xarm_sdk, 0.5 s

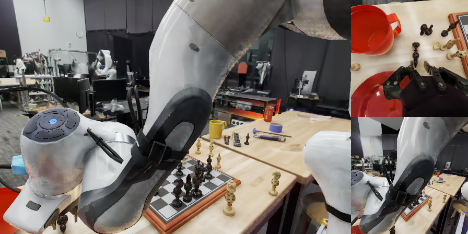R 497 400 37, 48 -8 -87, -14 -99 1, 39. Camera 28 472 418, 72 -65 -25, -66 -75 5
arm.set_servo_cartesian([496.9, 399.6, 37.5, 179.5, -29.0, -7.9])
arm.set_gripper_position(387)

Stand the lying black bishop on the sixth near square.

arm.set_servo_cartesian([502.1, 404.5, 17.3, 180.0, -28.8, -9.2])
arm.set_gripper_position(383)
